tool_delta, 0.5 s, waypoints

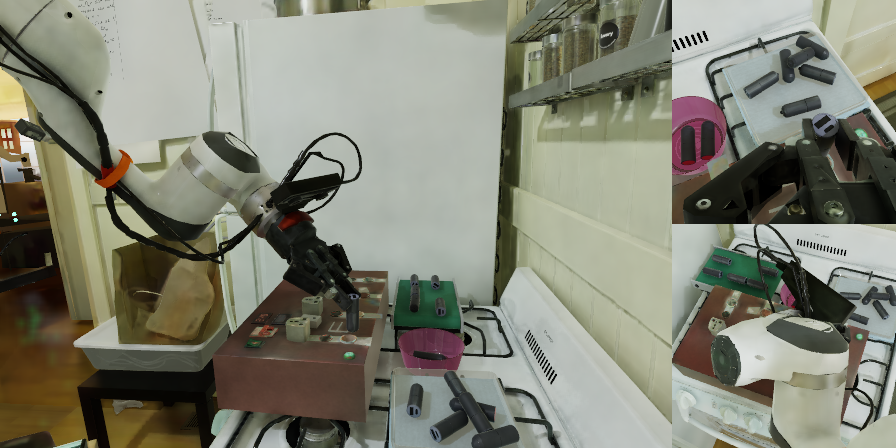R 9 234 582, 64 65 -41, -56 3 -83, 20. Camera 420, -1 20 98, 100 4 0

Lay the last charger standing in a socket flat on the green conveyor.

R501504492499499497480
